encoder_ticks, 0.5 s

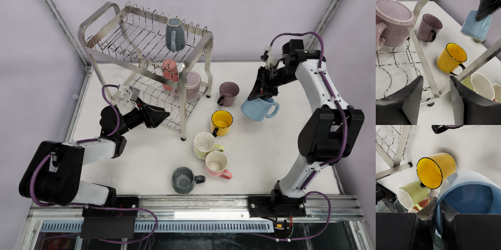R joints -3 105 96 -66 -35 1, 370 -226 192, 27 57 -78, 10 -82 -56, 5. L joints -13 83 23 59 41 -26, 319 109 178, 59 -81 0, -72 -53 45, 39. Camera -126 2 848, 50 2 -87, 0 -100 -2
2018,3240,3145,1301,1645,2059,5,1905,2992,2315,2715,2520,1747,39

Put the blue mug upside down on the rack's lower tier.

1991,3214,3172,1251,1539,2340,0,1716,2741,2216,2602,2178,1543,40
